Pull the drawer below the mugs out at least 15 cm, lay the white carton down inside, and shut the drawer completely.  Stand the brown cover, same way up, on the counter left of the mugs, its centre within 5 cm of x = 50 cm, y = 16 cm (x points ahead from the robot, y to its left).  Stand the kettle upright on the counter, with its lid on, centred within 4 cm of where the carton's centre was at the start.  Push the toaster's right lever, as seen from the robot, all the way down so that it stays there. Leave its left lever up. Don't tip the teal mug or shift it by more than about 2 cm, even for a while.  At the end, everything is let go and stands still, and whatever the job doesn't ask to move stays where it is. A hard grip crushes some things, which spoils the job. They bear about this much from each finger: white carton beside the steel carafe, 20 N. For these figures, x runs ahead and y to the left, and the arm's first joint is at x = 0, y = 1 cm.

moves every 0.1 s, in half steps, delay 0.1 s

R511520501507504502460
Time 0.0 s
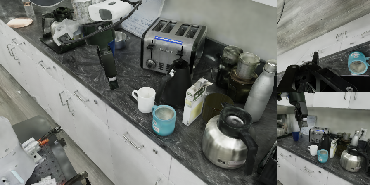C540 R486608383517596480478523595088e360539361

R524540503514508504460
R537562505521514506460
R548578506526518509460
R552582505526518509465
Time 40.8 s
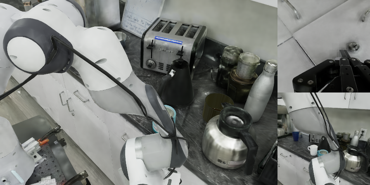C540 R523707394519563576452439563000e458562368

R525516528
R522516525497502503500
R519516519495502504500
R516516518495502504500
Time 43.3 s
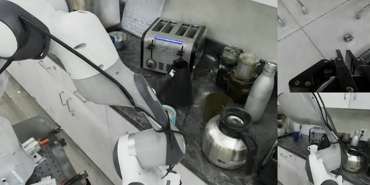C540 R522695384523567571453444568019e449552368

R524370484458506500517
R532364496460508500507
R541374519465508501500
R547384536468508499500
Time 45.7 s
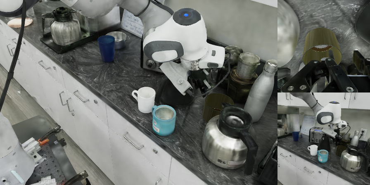C540 R562649425531592523459492591040e436544391

R537502531490504495500
R534502529490504495500
R530502528491504497500
R526502530491502497500
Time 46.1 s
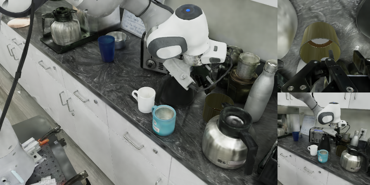C540 R565649428532593519460495591040e438546394

R524502530492502496500
R522502531492502496500
R520502525493502498500
R517502522493502498500
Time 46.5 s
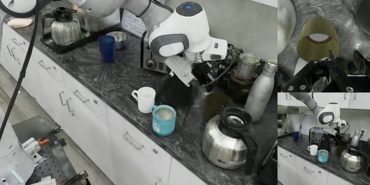C540 R567649430534593517460497592040e439547396

R514502517493502498500
R512502513
R510502514
R509502514
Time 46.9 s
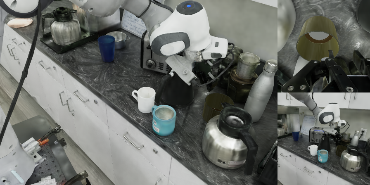C540 R568649431534593516460499592040e439548397

R508502512
R505502509
R503502503
hold
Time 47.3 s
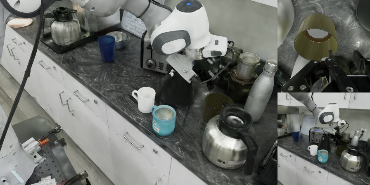C540 R569650433535593514461501592040e440549399

hold
hold
hold
hold
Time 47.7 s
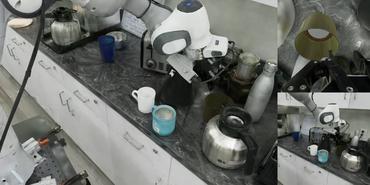C540 R569650433535593514461501592040e440549399

hold
R508524504
R519548509
R531572511
R541588517
R546588519
R548584519505498496500
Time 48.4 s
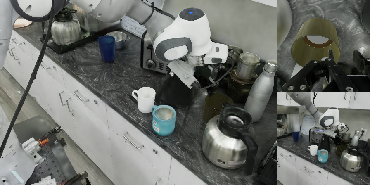C540 R571659433532594512461502592040e444553401

R543562516506498494500
R537540512506498494500
R528518510506498494500
R521504508506496494500
